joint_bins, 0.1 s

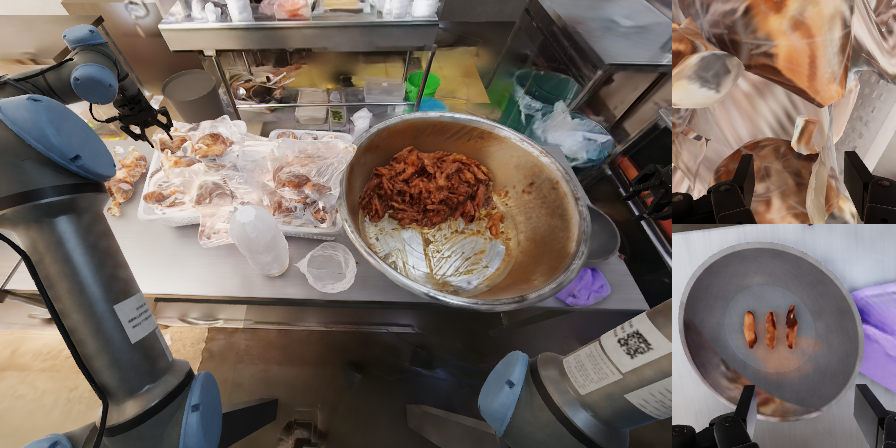R joints 44 -58 89 -121 -90 49, 555 -759 223, 0 1 -100, -100 9 0, 61. L joints -65 -143 -52 -75 90 169, 796 613 219, 0 0 -100, -58 82 0, 56. Camera 132 4 825, 51 3 -86, 3 -100 -2

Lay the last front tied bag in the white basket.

128 128 128 128 128 128 177 128 130 131 123 128 128 166
